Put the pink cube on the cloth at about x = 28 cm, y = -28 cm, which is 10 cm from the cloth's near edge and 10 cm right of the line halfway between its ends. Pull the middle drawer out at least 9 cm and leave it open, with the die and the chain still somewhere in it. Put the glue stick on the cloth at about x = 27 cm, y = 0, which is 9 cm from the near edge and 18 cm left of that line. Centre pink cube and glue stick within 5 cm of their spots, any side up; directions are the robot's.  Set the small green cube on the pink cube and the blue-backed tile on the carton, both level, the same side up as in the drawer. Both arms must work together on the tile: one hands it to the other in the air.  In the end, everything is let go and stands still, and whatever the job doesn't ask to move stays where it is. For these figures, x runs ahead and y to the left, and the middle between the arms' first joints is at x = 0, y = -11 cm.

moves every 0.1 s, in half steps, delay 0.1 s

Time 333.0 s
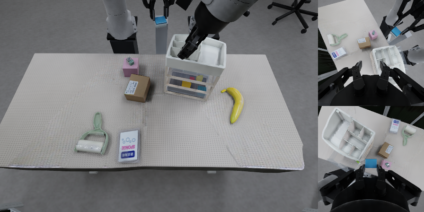C563 R499592391504597474406495467039e425508499 L517584343471592527550491586058e564500439

R380542394490450494490 L346540494515536540500
R392554386490450490490 L354538494513534538500
R412564387492452488490 L380542502510526530500
R428570389492456490490 L404544509508520522500
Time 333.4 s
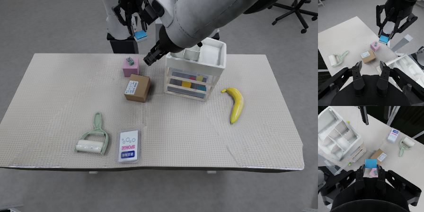C563 R480597376517594471415499447039e421507496 L494591343460583538565497576058e559504428

R451566401494464494490 L428548517504512514500
R471562412496468496490 L444548519502506508500
R487544430498476498490 L460538517
R497530444498480500490 L472530516
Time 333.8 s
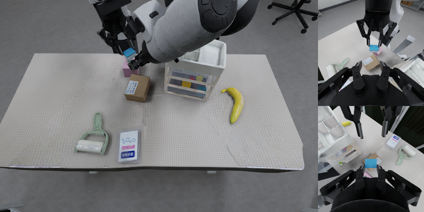C563 R471606363527591470425501434039e419503483 L484599345457579544570499571058e556508422

R501516460500486502490 L484518512
R506508472500490504490 L490508508
R506504480500494504490 L492502506
R506502484 L492500504
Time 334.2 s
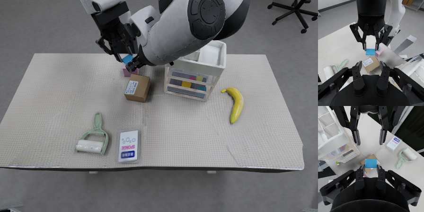C563 R470609359529591471428501431039e419501476 L482602347457579544571499571058e555509421

R506502486 L492500504
R506502488 L494500506
R506502488 L496500506
R504502490 L498498504
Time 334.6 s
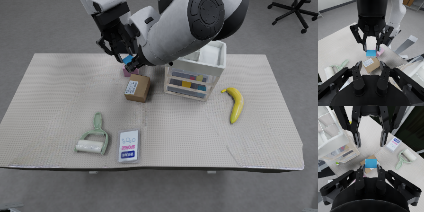C563 R470609358529591470429500430039e419501475 L481602347456579544571500571058e555509421

R500502494 L502496504
L502496502
L502496502
R498500504 L502496502
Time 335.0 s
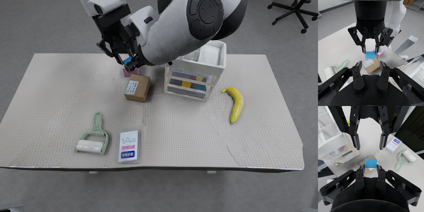C563 R471609357528592471429499429039e420500472 L481602347456579544571500571058e555508421

R500498504
R500498504
R500498504
R500498504
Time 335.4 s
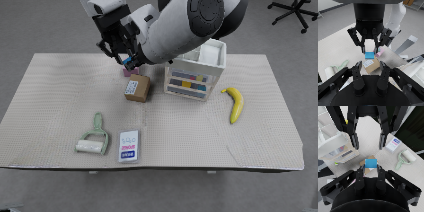C563 R471609357528591471429499429039e420500472 L481601348456579544571500571058e555508422

R500498504
R500498504
R500498504
R500498504
R500498504
R500500504
R500500504
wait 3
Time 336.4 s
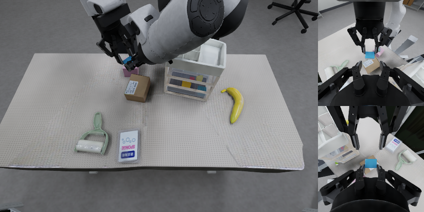C563 R471609357528591471429500429039e420500473 L481601348456579544571500571058e555508422

L494508502
L488516506
L478526512500504500500
L468534518
L466536519
L468536516
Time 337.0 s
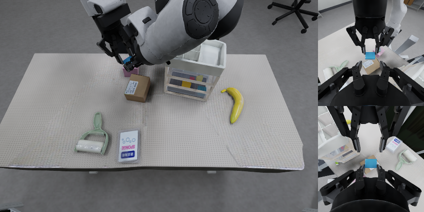C563 R471609357528592471429500429039e420500473 L479604349457579544571500571058e555508422

L476532514
L480530512
L484526510
L484524508
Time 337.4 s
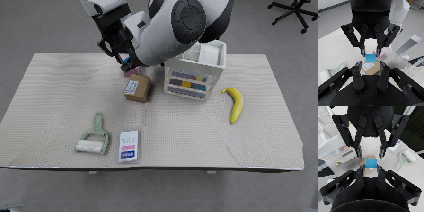C563 R471609357528592471429500429039e420500473 L476608351457579544571500570058e553509421

L486518506
L488512504
L490508502
L490506500
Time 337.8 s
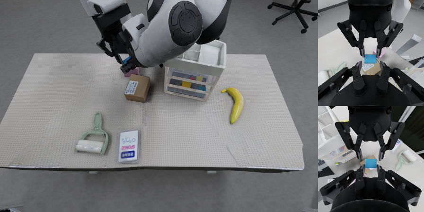C563 R471609357528592471429500429039e420500473 L475610352457579544571500570058e553509421

L490506500
L490506500
L492506500
L494504500
L496502498
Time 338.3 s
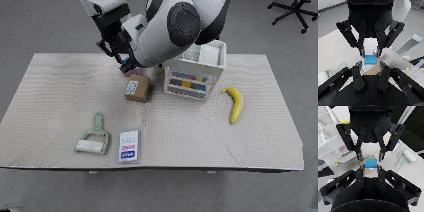C563 R471609357528592471429500429039e420500473 L475610353457579544572500570058e553509421

hold
L498498496
L498496496
L498496496
hold
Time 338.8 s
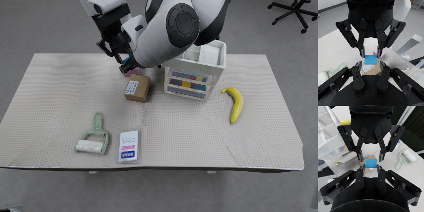C563 R471609357528592471429500429039e420500473 L474611353457579544572500570058e553509420

hold
hold
hold
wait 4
L502500502500500500460
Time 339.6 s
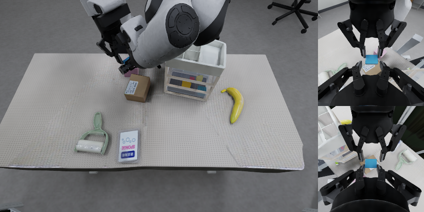C563 R471609357528592471429500429039e420500473 L474611352457579544572500570058e553510420

L502500502500500500460
L502500502500500500460
L502500502500500500460
R504498500 L502500500500500500461
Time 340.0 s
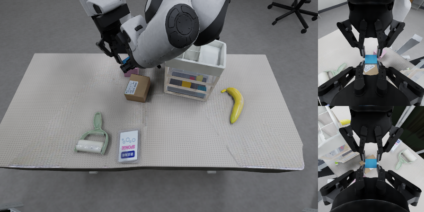C563 R470609357528592471429500429039e420500473 L474611352457579544572500570039e553510420

R504498500 L502500500500500500461
R504498500 L502500500500500500461
R504498500
R504498500
R504498500
R504498500
R504498500
R504498500
R504498500
R504498500
R504498500
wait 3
R504500500500500498523
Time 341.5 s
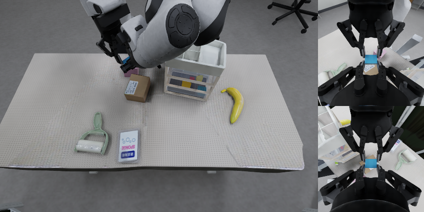C563 R470609357528592471429500429039e420501473 L474611352457579544572500570039e553510420

R502500500500500498523
R502500500500500498523
R498502500502500500516
R492506500502502500507
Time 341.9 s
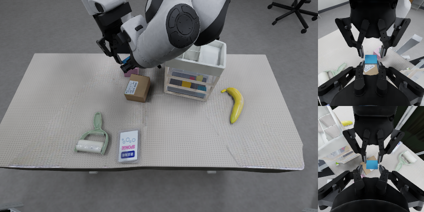C563 R472608357529591471430499429058e419501473 L474610352457579544572500570039e553510420

R490508500
R490508500
R490508500
R490506500
R492506500
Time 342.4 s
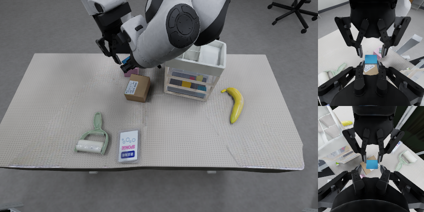C563 R471609357529591471430500429062e419501473 L474610352457579544572500570039e553510420

R494504500
R496502500
R496492502
R494482506
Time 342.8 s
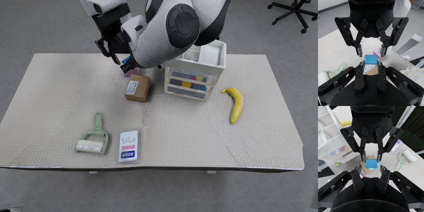C563 R471609357529591471429500429062e419501474 L474610352457578544572500570039e553510420

R486458512
R482434522
R476410526
R474398530
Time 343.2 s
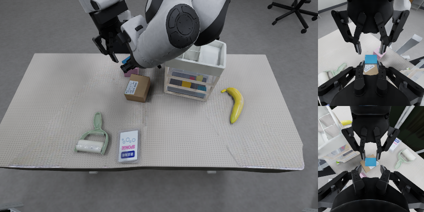C563 R469606359529592472429500430062e418502477 L474611352457578545572500570039e553510420

R474398532 L504494496
R474404532 L506488492
R480424528 L512498490498504500490
R484442522 L516506488498508500490
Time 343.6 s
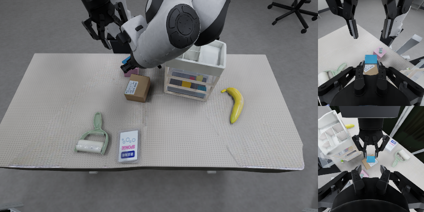C563 R465593362530591471429501429062e414507489 L475611352457579544572500570039e553510420

R490464516 L518536490500516498490
R492480510 L520564492500522498490
R494488506 L518592492502528498490
R494490504 L514606490502532498490
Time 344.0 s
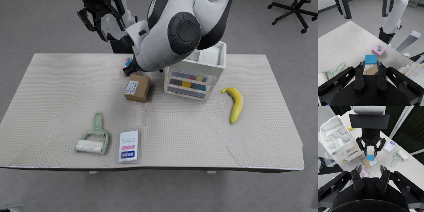C563 R464589364531591471430501429062e413509494 L477615352459579546576501565039e552511418

R494490504 L510598486502528498490
R494490504 L506586484500526498490
R496490504 L500558484500520498490
R496492502 L498538484498516498490
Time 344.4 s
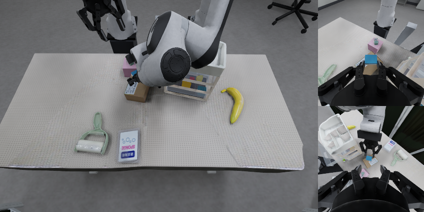C563 R464588364529591471429500429062e413509494 L480630352466578552584500555039e550518410

R498494502 L494516486498510498490
L494504490498508498490
L494498492498506498490
L496496494
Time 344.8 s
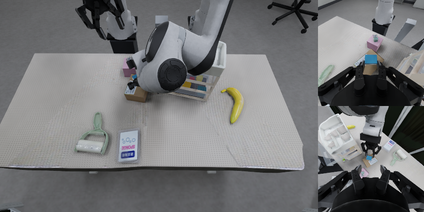C563 R464587364529591471429500429062e412510495 L480634351467578553585501552039e549521407

L498498494
L498498494
L498498496
hold
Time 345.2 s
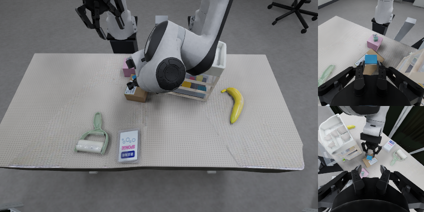C563 R464587364529591471429500429062e412510495 L479633351468579553586501551039e549521407

hold
hold
hold
hold
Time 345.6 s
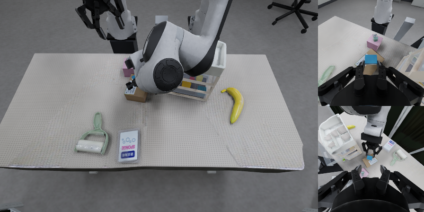C563 R464587364529591471429500429062e412510495 L479633351469579553587501549039e549521407

hold
hold
hold
L496512504
L494524506
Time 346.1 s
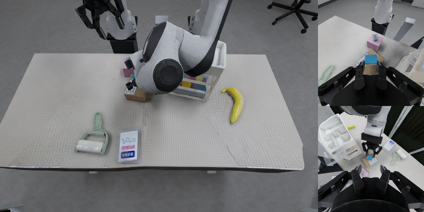C563 R464587364529591471429500429062e412510495 L479633351469579553587500550039e549522406

L490542508
L488558508
L490560504
L492556502
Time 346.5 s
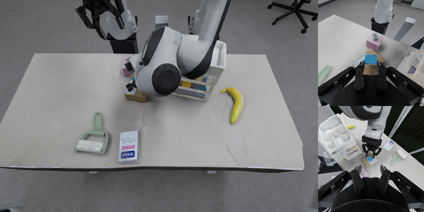C563 R464587364529591471429500429062e412510495 L478638352470578555587499550039e548523405

L494542498
L496530496
L496516494
L496510494494500502490
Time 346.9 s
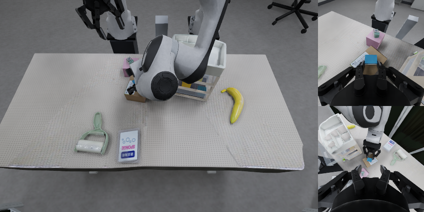C563 R464587364529591471429500429062e412510495 L478644353470578555586498551039e547526403

L496506494494500502490
L496506494494500502490
L496506494494500502490
L496506494
L498504498
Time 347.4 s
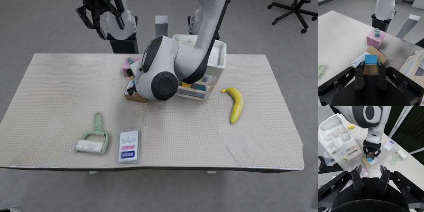C563 R464587364529591471429500429062e412510495 L478644352470578554586498551039e547526403

hold
L502504504
L502502504
L502500504
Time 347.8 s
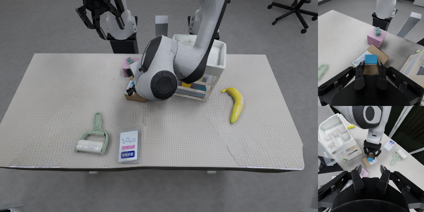C563 R464587364529591471429500429062e412510495 L477645351469579553586499551039e547526403

L502500504
L502500504
L502500504
L502500504
L502500504
L502500504
L502500504
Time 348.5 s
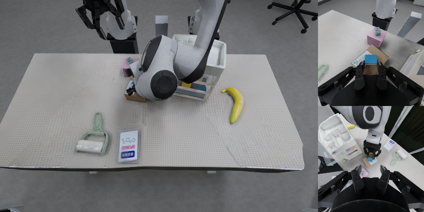C563 R464587364529591471429500429062e412510495 L477645351469579553586500551039e547526403

hold
hold
hold
hold
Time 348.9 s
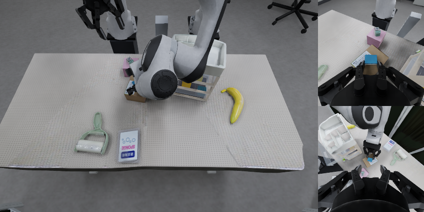C563 R464587364529591471429500429062e412510495 L477645352469579553586500551039e547526403

hold
L500500500502500502523
L500500500502500502523
L500500500502500502523
L500498496500500502517
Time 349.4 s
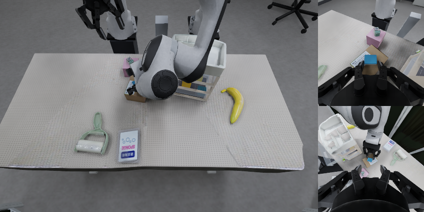C563 R464587364529591471429500429062e412510495 L478645353470579553586499550049e547526403

L496494492500500502509
L496494490
L494494492
L494494492
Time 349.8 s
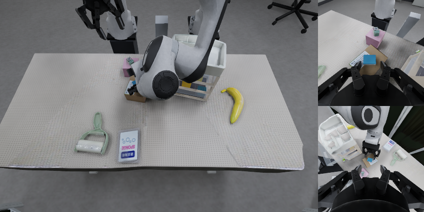C563 R464587364529591471429500429062e412510495 L478645353469579553586500550062e547526403

L496496494
L496498498
hold
hold
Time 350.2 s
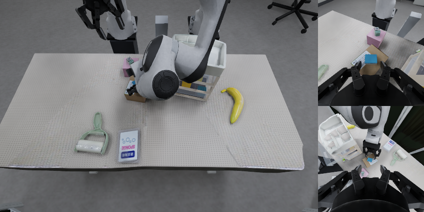C563 R464587364529591471429500429062e412510495 L478645352469579553586500551062e547526403

L502494498
L504486494
L510466484
L516448476
L520426472
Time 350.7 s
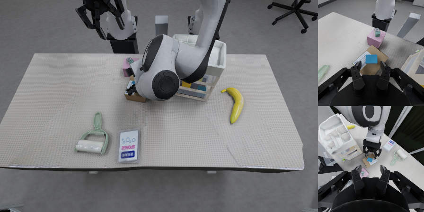C563 R464587364529591471429500429062e412510495 L478642351468578553587501550062e547525403

L526410470
L528398472
L528394474498498494500
L526406480498498492500
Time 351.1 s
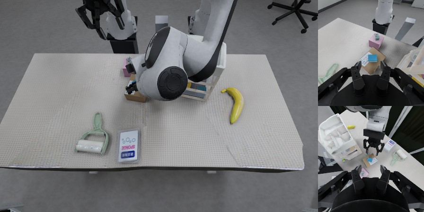C563 R464587364529591471429500429062e412510495 L479630346466577554587503550062e550523404

L526420484498500492500
L522446492500500490500
L522464496500500490500
L520484498500500490500
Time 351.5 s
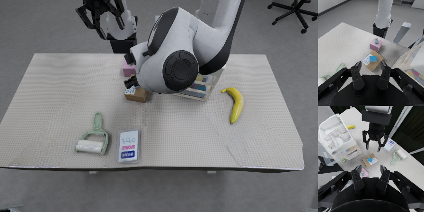C563 R464587364529591471429500429062e412510495 L481618343466577553586504550062e551520407

L518494502500500490500
L518500502500500490500
L516500502500500490500
L516500502500500490500
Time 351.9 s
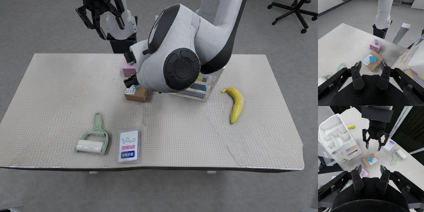C563 R464587364529591471429500429062e412510495 L481617342466577554586504550062e552520407

L516500502500500490500
L514500502498500492500
L508498500498500494500
L506498502
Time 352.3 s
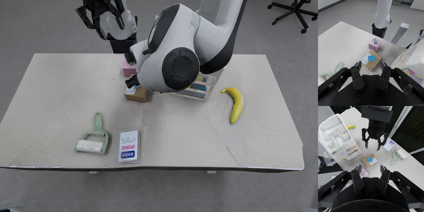C563 R464587364529591471429500429062e412510495 L482617342468578554586501550062e552520407

L502498502
hold
hold
L498502504
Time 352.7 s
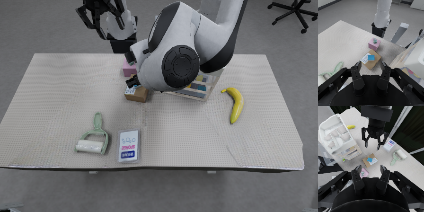C563 R464587364529591471429500429062e412510495 L483617342469579553586500550062e552520407

L500502504
hold
hold
hold
